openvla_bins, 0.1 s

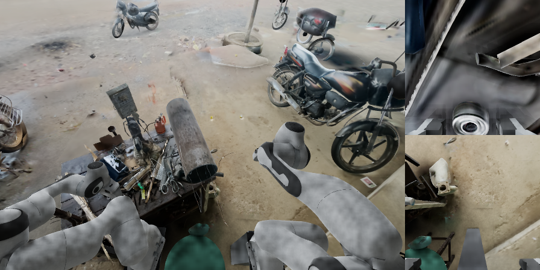R 348 144 862, -1 63 78, 100 6 -3, 78. L -584 383 1045, -9 80 59, 95 25 -20, 41. Camera 1072, 0 -62 -78

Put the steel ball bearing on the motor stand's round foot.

128 128 128 128 128 128 255 128 128 128 128 128 128 137
